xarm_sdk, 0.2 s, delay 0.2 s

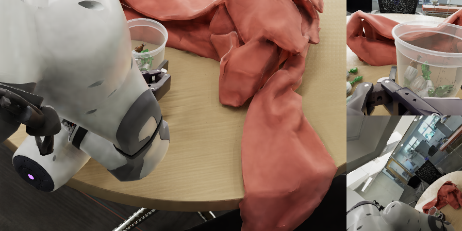R 617 234 55, 78 59 -20, 61 -79 4, 83. Camera 295 -461 768, 32 58 -75, 88 -47 1
arm.set_servo_cartesian([616.7, 234.0, 55.5, 169.0, -78.2, 48.7])
arm.set_gripper_position(798)

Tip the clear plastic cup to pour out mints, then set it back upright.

arm.set_servo_cartesian([624.4, 236.7, 46.5, 178.9, -79.7, 39.3])
arm.set_gripper_position(800)
